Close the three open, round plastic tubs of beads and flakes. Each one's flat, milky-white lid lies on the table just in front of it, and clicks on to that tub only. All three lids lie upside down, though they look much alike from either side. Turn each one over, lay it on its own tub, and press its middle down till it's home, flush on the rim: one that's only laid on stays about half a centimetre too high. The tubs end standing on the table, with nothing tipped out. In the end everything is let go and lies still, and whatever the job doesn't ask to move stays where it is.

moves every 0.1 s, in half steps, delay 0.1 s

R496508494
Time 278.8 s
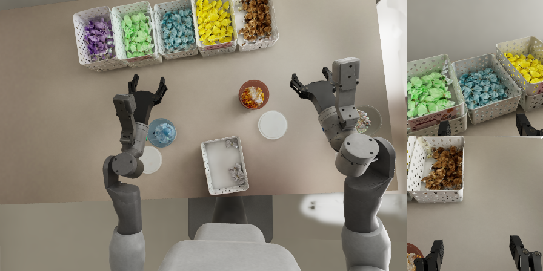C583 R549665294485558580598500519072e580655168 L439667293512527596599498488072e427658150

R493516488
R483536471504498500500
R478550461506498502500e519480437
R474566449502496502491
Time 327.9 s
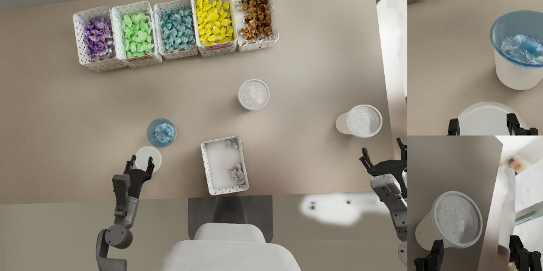C583 R595668246498547588570438534072e570622113 L421703233507553585600500492053e425624110

L512528547490500500500
L512526549492502502500
L510526541494502502500
L505520522
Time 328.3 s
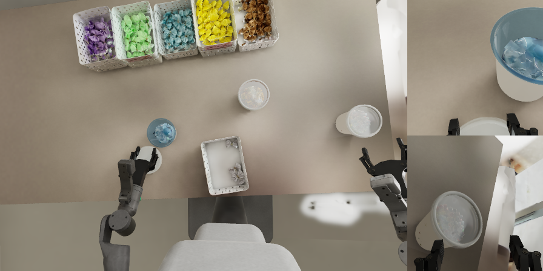C583 R595668246498547588570438534072e570622113 L423709241507558581600500492053e424631115

L502516506
L498512490
L499508482
L500506462
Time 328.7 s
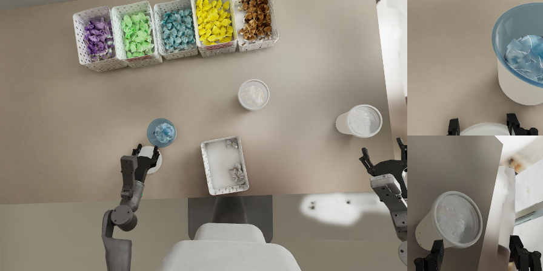C583 R595668246498547588570438534072e570622113 L423711240507558581600500491053e423632116

L496506448
L493504432
L494502426
L494502448
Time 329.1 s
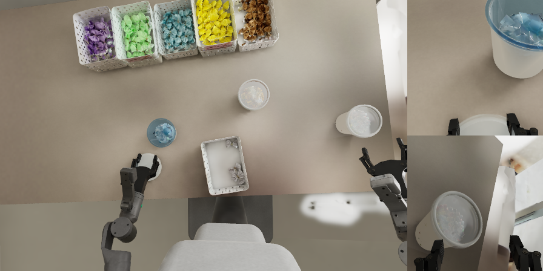C583 R595668246498547588570438534072e570622113 L422711229507558581600500491053e425625111

L494502448
L493502436
L495506446
L494506448
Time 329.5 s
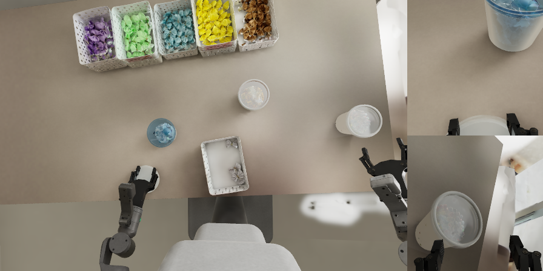C583 R595668246498547588570438534072e570622113 L421712218507558581600500491053e426617107

L495500442
L495502442
L494500456
L497490474502498500500
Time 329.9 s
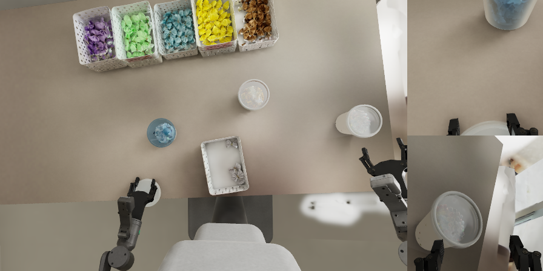C583 R595668246498547588570438534072e570622113 L421711209507558581600500491053e428611104

L497482484
L499476488504496494500
L498472490507492488500
L497482478507484480492
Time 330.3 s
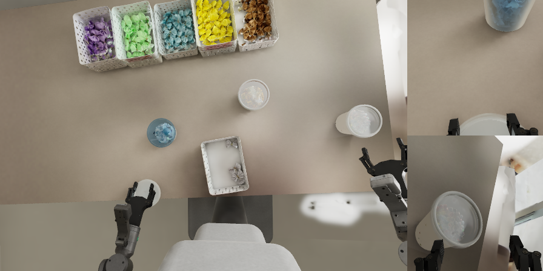C583 R595668246498547588570438534072e570622113 L420707207507555583600495495053e429607103

L497486472509478474493
L498492464507478472491
L500494464507478470495
L500494464508478468492
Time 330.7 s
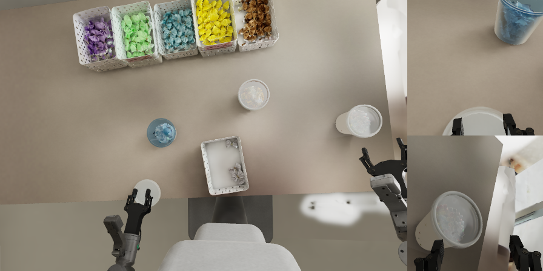C583 R595668246498547588570438534072e570622113 L420704201504548588596475509043e432604102

L500494462508478468495
L500496464508478468494
L502500464508480468500e494494500
L504504466510480466495e488498501
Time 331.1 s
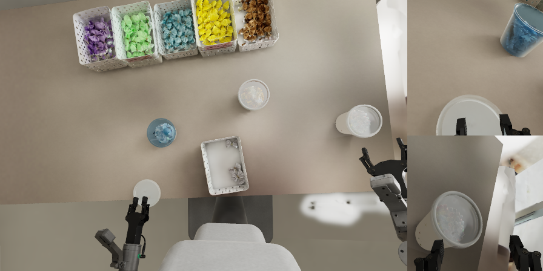C583 R595668246498547588570438534072e570622113 L419702195500541591585452521036e433602101

L506508466508482466500
L506508468508482466500
L505508470510482466500
L507508470510484466500
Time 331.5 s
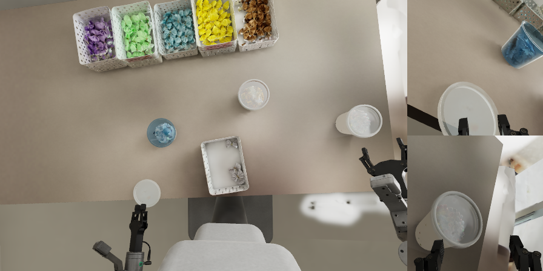C583 R595668246498547588570438534072e570622113 L419703188497534594567431528033e432603102

L505508474507486470500e492510504
L505506480505490478500e488506503
L507506484505494482500
L505506486505494482500
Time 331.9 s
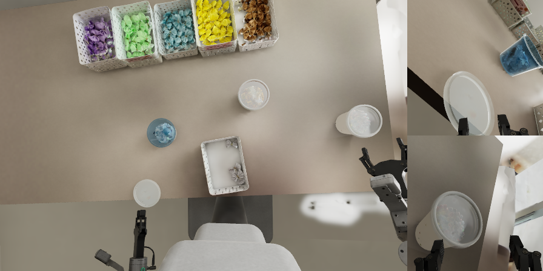C583 R595668246498547588570438534072e570622113 L420703184494530595552420529033e432604102

L505506486505492482500
L505504488505494484500
L504504490505494486500e488506503
L502504490505494488500e486506503
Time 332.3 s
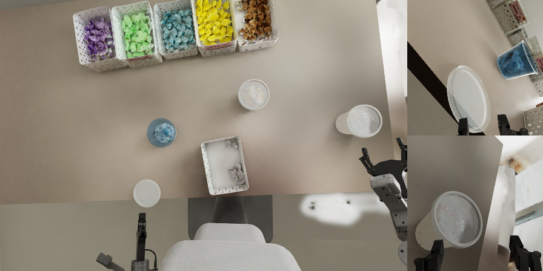C583 R595668246498547588570438534072e570622113 L420704182493528596541413528033e432606102

L506502494502498494500
L504502498
hold
hold
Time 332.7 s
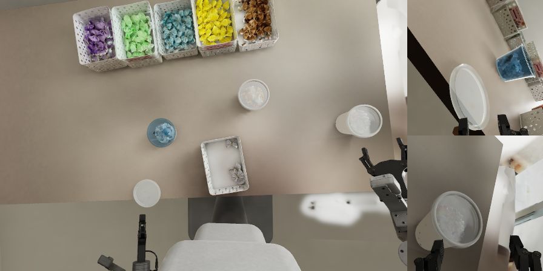C583 R595668246498547588570438534072e570622113 L420704181492527596539412528033e431607103

L502506502500500494500
L504510502503498488500
L504518504507494478500
L506526506509492470500
L506532510512492467500
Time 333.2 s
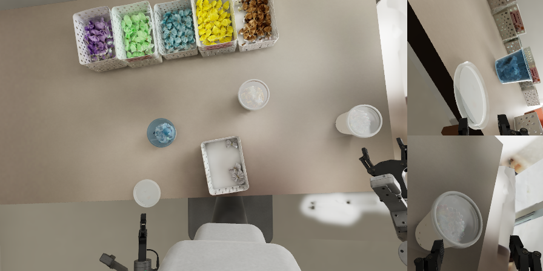C583 R595668246498547588570438534072e570622113 L421707181492524597525406525033e430611104

L506532510512494467500
L503526516509494472500
L501520522507496478500
L501510528503498484500
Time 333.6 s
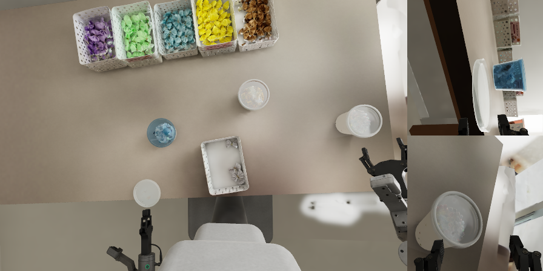C583 R595668246498547588570438534072e570622113 L421712184492519598504402519033e429619107

L501504530500498490500
L501500526502500494500
L501500518502500496500
L500500510500500498468
